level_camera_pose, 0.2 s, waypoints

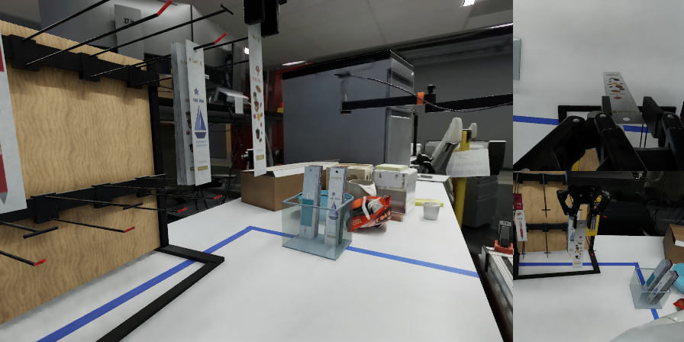R 10 -132 313, 2 100 -2, -46 -1 -89, 33. Camera 267, 0 13 99, 100 2 0
R502467328502600498454499411033

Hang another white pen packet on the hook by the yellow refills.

R499468328500600500453500411000
